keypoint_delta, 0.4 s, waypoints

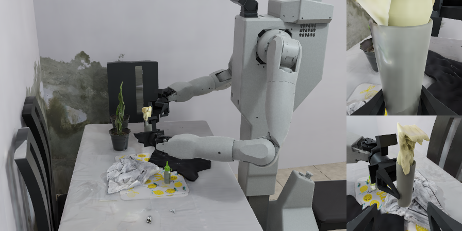R -92 685 1896, -24 17 -96, -97 0 24, 59. L -121 755 1794, -35 17 92, 93 -1 36, 38. Camera 914, 0 34 94, 100 0 0

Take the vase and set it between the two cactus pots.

R469508401505500499496500500 L499497501465498486536497513
